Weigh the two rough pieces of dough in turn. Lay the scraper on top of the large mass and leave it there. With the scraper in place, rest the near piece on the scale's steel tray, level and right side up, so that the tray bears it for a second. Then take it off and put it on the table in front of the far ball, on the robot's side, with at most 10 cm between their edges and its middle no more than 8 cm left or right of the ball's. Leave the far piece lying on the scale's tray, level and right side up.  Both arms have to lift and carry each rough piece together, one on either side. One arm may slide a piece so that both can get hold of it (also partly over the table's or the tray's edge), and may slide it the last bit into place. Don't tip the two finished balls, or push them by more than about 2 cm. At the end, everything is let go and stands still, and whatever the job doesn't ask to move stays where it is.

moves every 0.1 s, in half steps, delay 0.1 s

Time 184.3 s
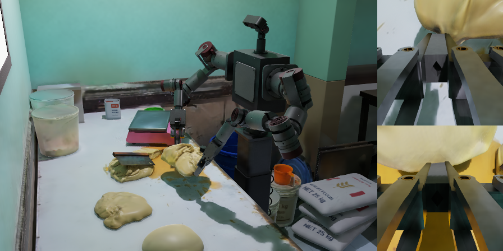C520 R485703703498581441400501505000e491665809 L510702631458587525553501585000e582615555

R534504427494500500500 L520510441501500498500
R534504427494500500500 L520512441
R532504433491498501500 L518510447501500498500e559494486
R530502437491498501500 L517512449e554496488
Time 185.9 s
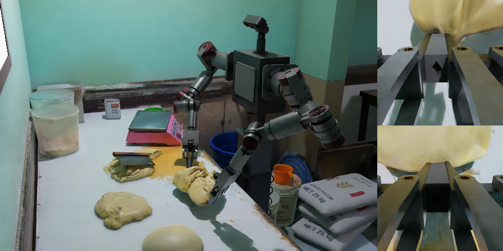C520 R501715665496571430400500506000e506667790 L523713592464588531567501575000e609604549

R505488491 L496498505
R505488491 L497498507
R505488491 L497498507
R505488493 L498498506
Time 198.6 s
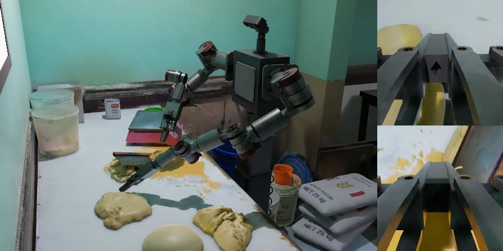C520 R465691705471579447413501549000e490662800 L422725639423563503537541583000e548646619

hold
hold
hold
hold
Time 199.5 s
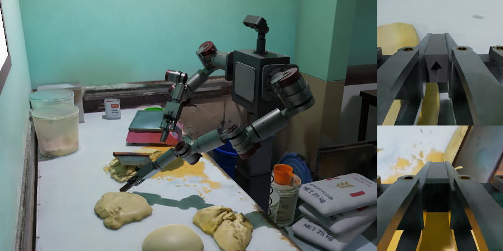C520 R465691705471579447413501549000e490662800 L422726640423563503537541583000e549646620

L500500500
hold
hold
hold
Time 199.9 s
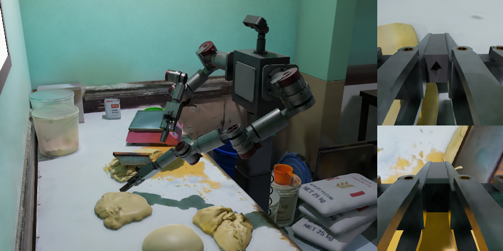C520 R465691705471579447413501549000e490662800 L422726640423563503537541583000e549646620

L499498497
L496496494
L496494483
L496494477
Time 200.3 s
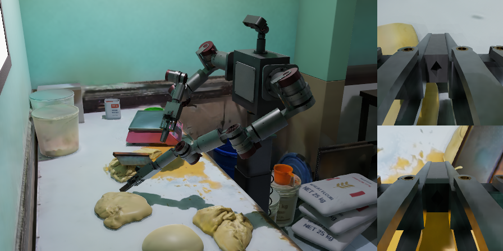C520 R465691705471579447413501549000e490662800 L422726639423563504538541583000e549646618

L500496470
L508498469
L521500461499502502500
L534502455
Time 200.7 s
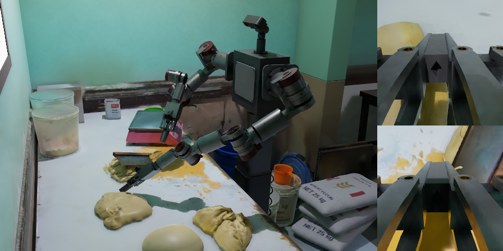C520 R465691705471579447413501549000e490662800 L423725637422563506539540583000e550647611

L542504445
L543504443
L542504439
L543504437498500499500
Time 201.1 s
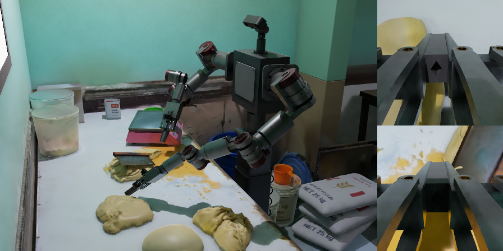C520 R465691705471579447413501549000e490662800 L432725628422562507539541582000e557649596

L542506439
L541504436
L538504444
L534502449
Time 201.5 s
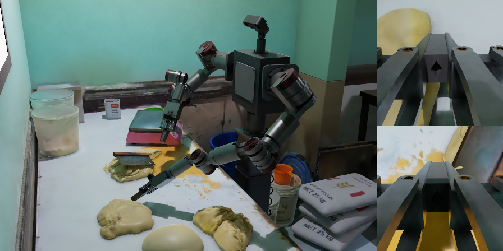C520 R465691705471579447413501549000e490662800 L440725617422563507540541582000e564649586

L525496473
L518492496
L511464506501496498500
L506438507
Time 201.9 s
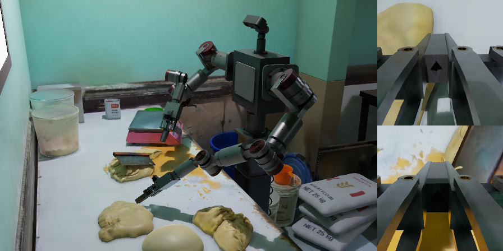C520 R465691705471579447413501549000e490662800 L445723615423564505539540583000e568647580

L494430466512480496500
L489440427522464491500
L486466394532448489500
L484486372542436490500
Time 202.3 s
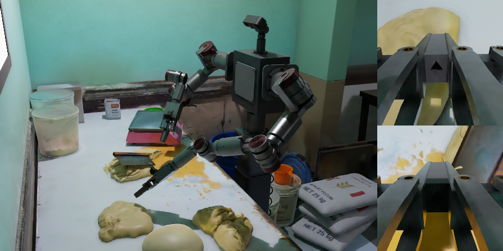C520 R465691705471579447413501549000e490662800 L443712602427568497519525595000e566642577

L484496366544434495500
L484496366545434500500
L484500366545434504500
L482500367545434511500
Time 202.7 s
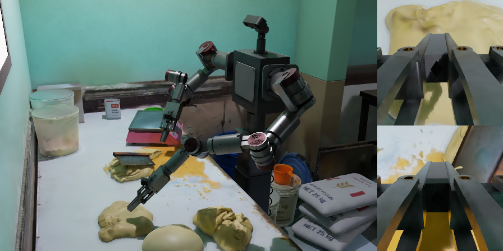C520 R465691705471579447413501549000e490662800 L441712571433572484469492595000e564640577

L482510378539440515500
L485522387536444518500
L489526421524460515500
L492522452514476509500
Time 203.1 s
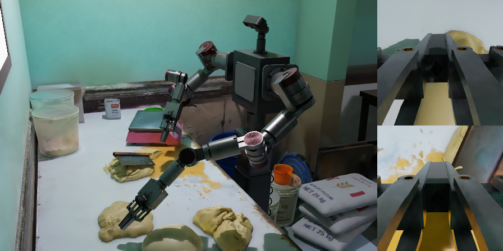C520 R465691705471579447413501549000e490662800 L438715548433569475438465570000e561640580

L496512483507490505500
hold
hold
hold
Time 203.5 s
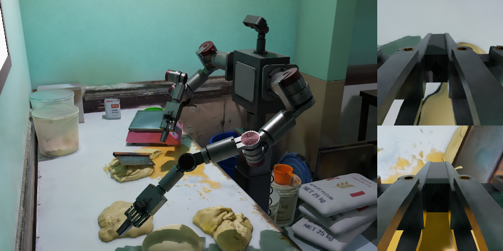C520 R465691705471579447413501549000e490662800 L437716546432569474436462566000e559641583

hold
L500512500
L500526500
L497540507
L496548516
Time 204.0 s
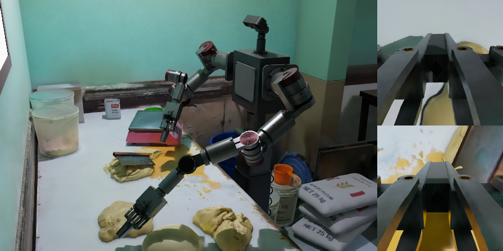C520 R465691705471579447413501549000e490662800 L437721545432569473435462566000e557642586

L494532528
L493514536
L503506533
L513504533
